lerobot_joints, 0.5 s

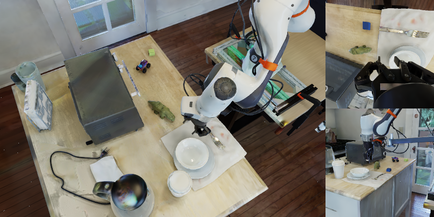R joints 40 17 -22 -126 -14 141 23, 540 133 109, 9 -23 -97, -12 96 -24, 55. Camera 898 475 1015, -29 -45 -85, -84 54 1
{"j1.pos": 39.9, "j2.pos": 16.5, "j3.pos": -22.1, "j4.pos": -126.3, "j5.pos": -13.8, "j6.pos": 141.4, "j7.pos": 22.8, "grip.pos": 62}

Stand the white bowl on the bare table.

{"j1.pos": 40.9, "j2.pos": 26.4, "j3.pos": -21.2, "j4.pos": -111.5, "j5.pos": -10.5, "j6.pos": 129.1, "j7.pos": 32.4, "grip.pos": 62}
